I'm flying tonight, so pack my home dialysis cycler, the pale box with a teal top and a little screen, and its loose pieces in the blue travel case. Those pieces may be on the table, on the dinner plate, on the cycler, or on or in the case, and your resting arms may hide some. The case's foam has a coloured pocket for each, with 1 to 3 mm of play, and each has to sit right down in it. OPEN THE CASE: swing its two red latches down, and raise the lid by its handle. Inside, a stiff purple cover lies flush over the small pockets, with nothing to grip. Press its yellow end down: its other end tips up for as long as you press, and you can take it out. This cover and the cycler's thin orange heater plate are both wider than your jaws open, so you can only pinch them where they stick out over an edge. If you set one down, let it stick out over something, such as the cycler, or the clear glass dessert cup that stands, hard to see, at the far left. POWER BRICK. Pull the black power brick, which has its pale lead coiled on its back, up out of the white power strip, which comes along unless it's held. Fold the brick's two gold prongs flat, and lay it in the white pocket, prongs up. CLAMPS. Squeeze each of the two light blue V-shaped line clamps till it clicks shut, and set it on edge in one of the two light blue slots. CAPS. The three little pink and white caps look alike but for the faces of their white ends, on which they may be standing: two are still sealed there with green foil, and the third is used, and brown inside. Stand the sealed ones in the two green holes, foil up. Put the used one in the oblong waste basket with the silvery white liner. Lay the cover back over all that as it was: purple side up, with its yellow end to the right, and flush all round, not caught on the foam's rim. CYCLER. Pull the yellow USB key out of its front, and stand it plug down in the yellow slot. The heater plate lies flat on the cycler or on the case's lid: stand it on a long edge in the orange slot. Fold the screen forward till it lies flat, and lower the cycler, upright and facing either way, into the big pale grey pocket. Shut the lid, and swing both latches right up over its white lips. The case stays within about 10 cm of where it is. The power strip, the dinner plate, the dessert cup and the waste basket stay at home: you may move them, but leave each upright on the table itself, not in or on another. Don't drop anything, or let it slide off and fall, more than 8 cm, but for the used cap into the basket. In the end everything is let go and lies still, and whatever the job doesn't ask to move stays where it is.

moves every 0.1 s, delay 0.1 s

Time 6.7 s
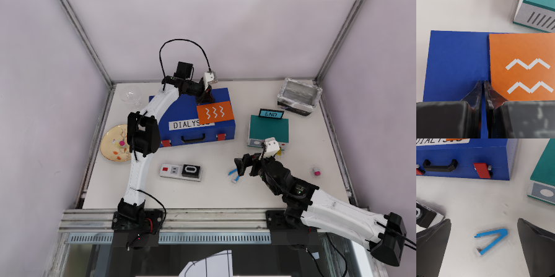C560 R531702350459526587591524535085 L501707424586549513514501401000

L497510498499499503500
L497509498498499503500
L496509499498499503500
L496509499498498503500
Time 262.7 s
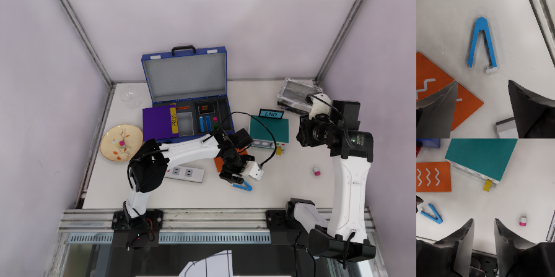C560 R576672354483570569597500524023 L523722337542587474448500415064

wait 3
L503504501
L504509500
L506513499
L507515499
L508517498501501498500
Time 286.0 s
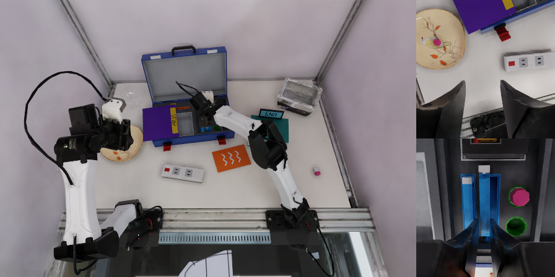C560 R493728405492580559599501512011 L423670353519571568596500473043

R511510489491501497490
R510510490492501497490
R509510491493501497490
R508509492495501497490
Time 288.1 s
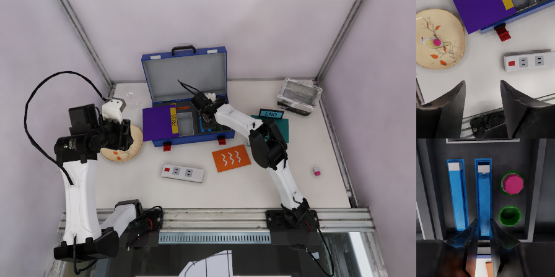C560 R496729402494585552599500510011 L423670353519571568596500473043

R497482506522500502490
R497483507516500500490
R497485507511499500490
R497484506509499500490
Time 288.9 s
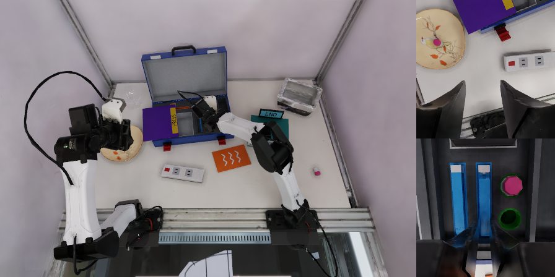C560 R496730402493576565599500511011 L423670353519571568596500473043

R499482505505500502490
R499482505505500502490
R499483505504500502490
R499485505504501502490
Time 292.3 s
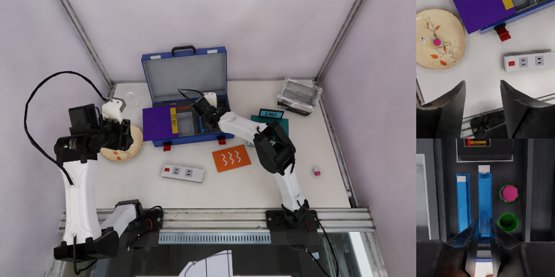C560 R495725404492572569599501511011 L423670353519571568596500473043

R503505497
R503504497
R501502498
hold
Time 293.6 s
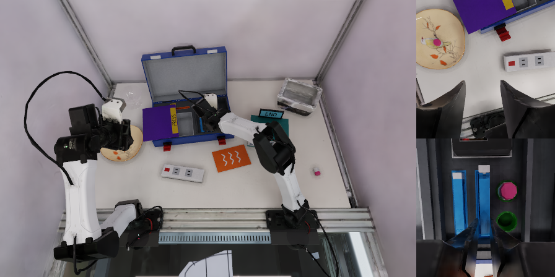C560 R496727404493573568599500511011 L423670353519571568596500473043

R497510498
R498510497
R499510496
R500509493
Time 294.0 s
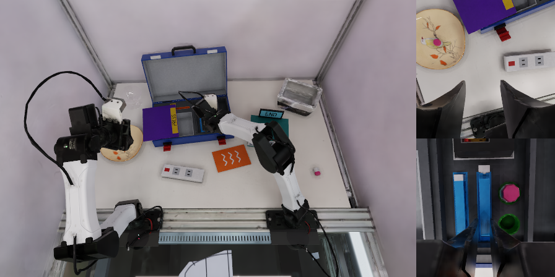C560 R495728404492572569599501511011 L423670353519571568596500473043

R500506491
R500505490
R500501491499500499490
R502500495493500498490
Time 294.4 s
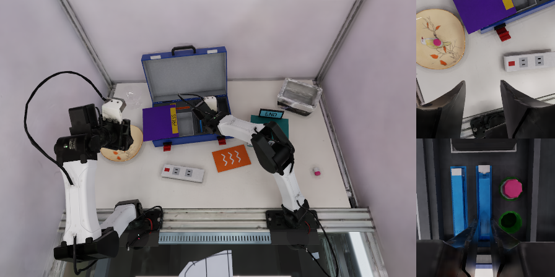C560 R496730403492572569599500511011 L423670353519571568596500473043

R503501497487501498490
R503501498482500497490
R501501500480500497490
R502501498484500499490
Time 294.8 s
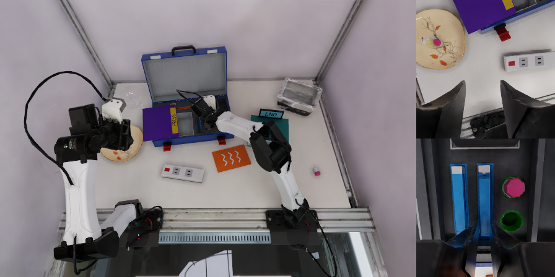C560 R495730403494579562599499511012 L423670353519571568596500473043

R502503497489501500490
R501505497494501501490
R501505497495501500490
R501504498496501500490
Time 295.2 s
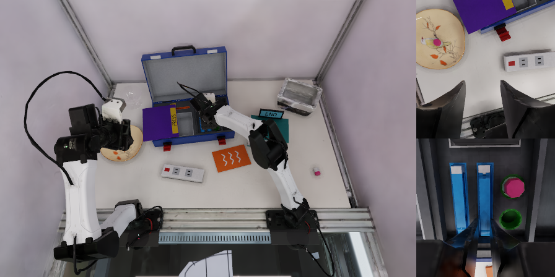C560 R495729403494583555599499511012 L423670353519571568596500473043

hold
R501498499
R501498499
R501498499
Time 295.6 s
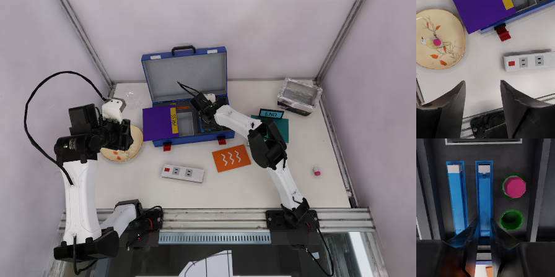C560 R495731402495585553599500511012 L423670353519571568596500473043

R500498499
R500498499
hold
hold
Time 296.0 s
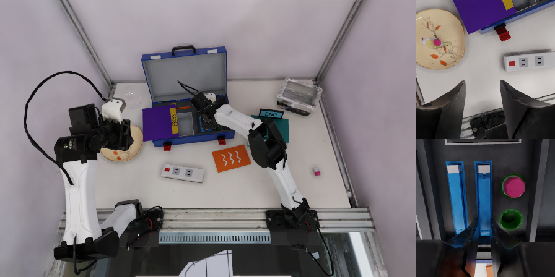C560 R496731402495585552599500510012 L423670353519571568596500473043

hold
R500500499500499500514
R500500499500499500513
R500500499500500500512
hold
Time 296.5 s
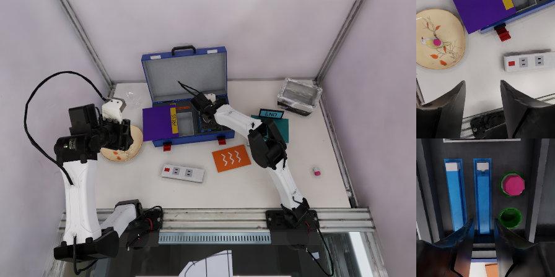C560 R496731402495586551599499510023 L423670353519571568596500473043

R499498502
R499498503
R499498503
R499488502 L511506508500503500500
R500477501 L522512516500506500500
R501466500 L532518524500508500500
R501467501 L526518520499505499500
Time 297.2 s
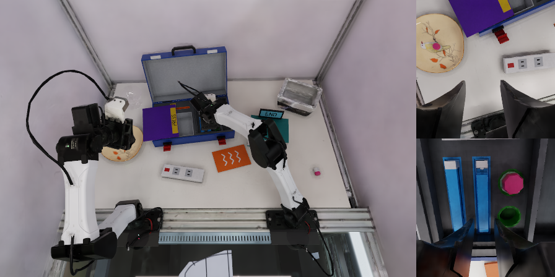C560 R496730402496586551599499510023 L427670354521570568595502469043

R512466494503499501500 L523521523498503499500
R523467486503498500500 L524521526500503499500
R533463480504498500500 L530524529500505499500
R525465488505498502500 L525518521500504499500
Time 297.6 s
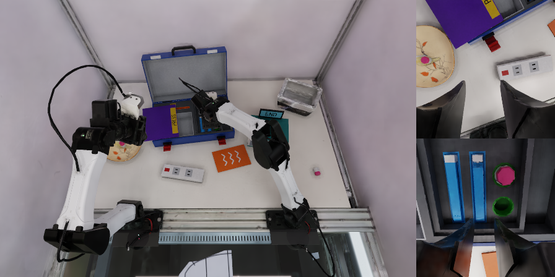C560 R499725399496586550599498511023 L435676361526572565592501461043

R525466490506498502500 L524517522501503499495
R526471489506497502500 L526518524501503499495
R534476482504496500500 L533523527501505499500
R526478487504496501500 L526520520499504499500
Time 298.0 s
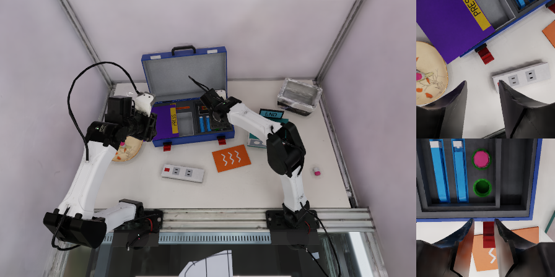C560 R507717394495585553599499511023 L443680368531571563590501455039

R525472489506496502500 L525520521500504499500
R525473488506496502500 L527518522501504499500
R532475481505496501500 L534522526501506499500
R525479487504496501500 L527520519500505499500
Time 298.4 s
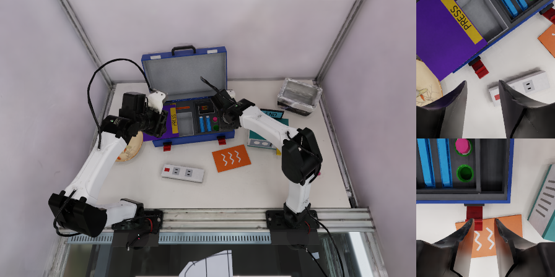C560 R516711389493583555599500512023 L451685375534571561587501450038

R525477488505496501500 L527520519500505499500
R527479486505496500500 L528518520501505499500
R534481479504495499500 L535521524500507499500
R526483484503496500500 L528518518500506499500
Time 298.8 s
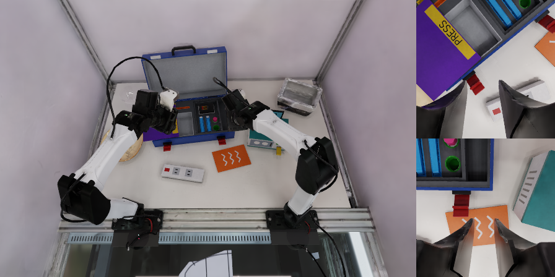C560 R524705384492581558599501513023 L458691381538572559583501445038

R526479485504496500500 L529513519501506498494
R528482483503495499500 L532506522504507497494
R535485476501495498500 L539507527504509497500
R528488480501496498500 L533506521503508497500
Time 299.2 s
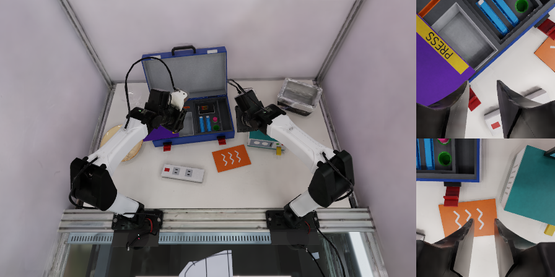C560 R532698380489578562599502515023 L466698386539574555581501441033

R528486480501496498500 L533507521503508497500
R528488479501495498500 L534505521504509497500
R535489475500495497500 L542506527504511497500
R528492480500496498500 L535505519503510497500
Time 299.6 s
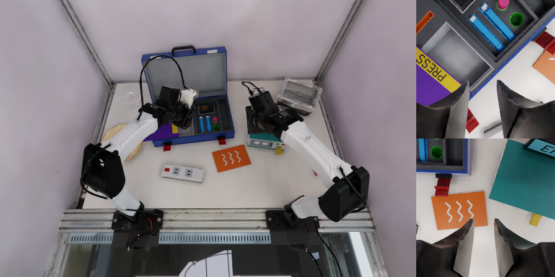C560 R541692376488576564599502516023 L473703393543573553578500437033

R526488479500495498500 L534508518503510498500
R526490478500494498500 L534507518503510498500
R533490474499494497500 L540508524504511497500
R526493479499495497500 L534506518503510497500
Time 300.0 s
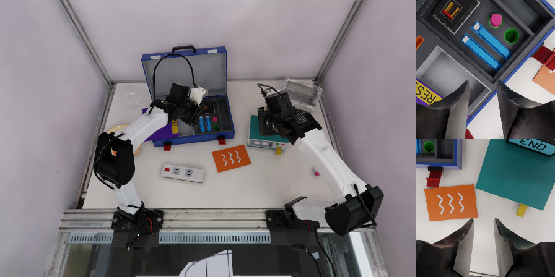C560 R550686371487574566599502516023 L482707400546573550573501432033

R525491478500494498500 L530507513502509498500
R524492478499493498500 L527504512502509498500
R529489476499493498500 L531503515502509497500
R532485475501493498500 L532507515501510498500
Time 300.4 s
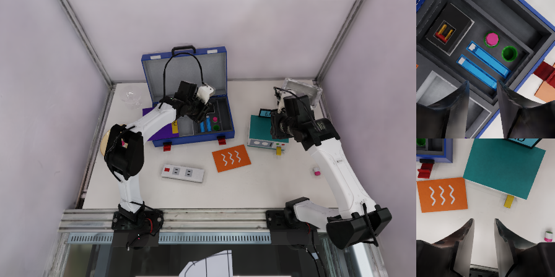C560 R559682365487573567599502517023 L489711406550572548569501427033

R528482475502492498500 L532510513501510498500
R524480479502491499500 L532511512501510499500
R519480482502491499500 L532510511500510499500
R516482484502491499500 L526506507500508498500
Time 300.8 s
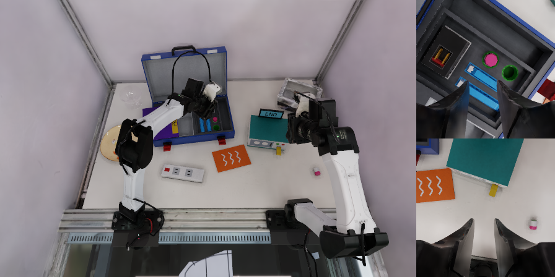C560 R571677358488572568599501516023 L496714412553572546564501423033

R512486485502490499500 L519504500499507499500
R508488487502491500500 L510503493498505499500
R501491491502491500500 L509505493499504499500
R496493495502492500500 L509510493499504499500
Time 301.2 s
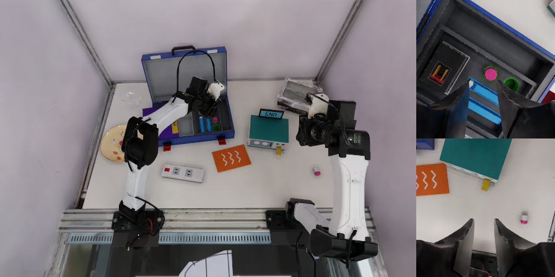C560 R576674355487572569598500518023 L500716415555571545562502421033

R494495498501493500500 L508513493499504500500
R495495500502495500500 L508513493499504500500
R496494500502496500500 L508517492498504500500
R497494501502496500500 L507520491497504500500
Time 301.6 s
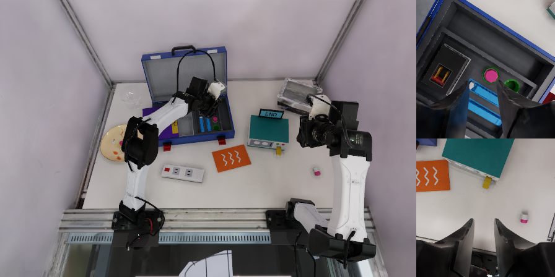C560 R576673353485572568598501521023 L500715415555570545562502421033

R498495501502497500500 L507523491497504500500
R498497501 L507524490497504500500
L507521490497503500500
L506517491498503500500
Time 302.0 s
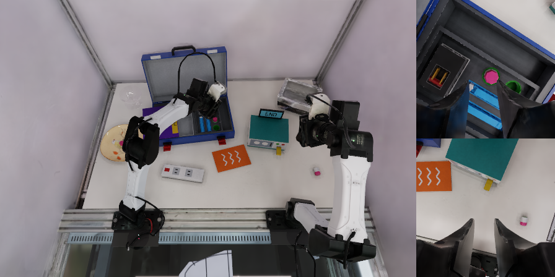C560 R575672354483571569597500524023 L500718415555570545561502421033

L507513491498503500500
L507512491498503500500
L506512491498503500500
L506512490497503500500
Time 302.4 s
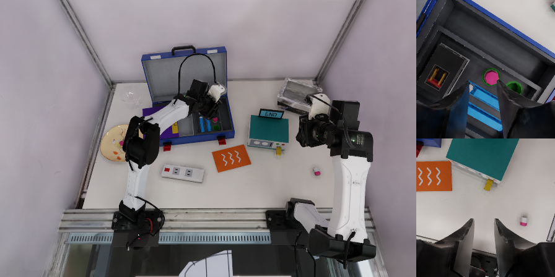C560 R575672354482571569597500525023 L500719415555570545561502421033

L505511491497503500500
L504507494498502500500
L502504497
hold
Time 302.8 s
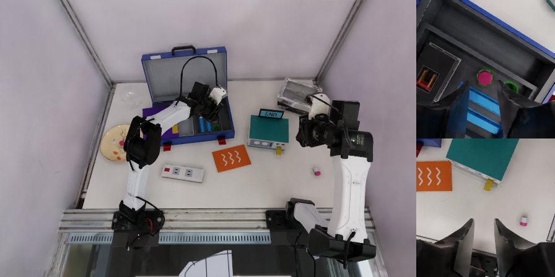C560 R575672354482571569597500525023 L502722413556571542560500420033

hold
hold
L500505500
L501509500
L501512500
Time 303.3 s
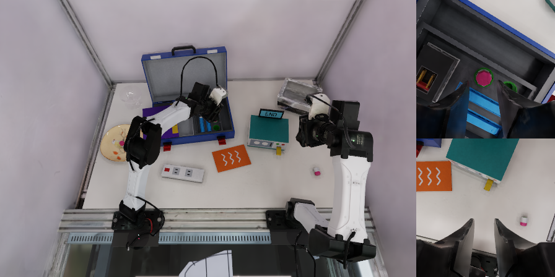C560 R575672354482571569597500525023 L502722413557571542559500420033

L502511500
L502509501
L502507502
L501507502
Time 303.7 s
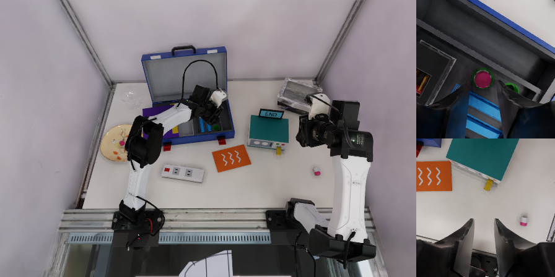C560 R575672354482571569597500525023 L502726412556572541559500419033

L501506501
L500504501
hold
hold
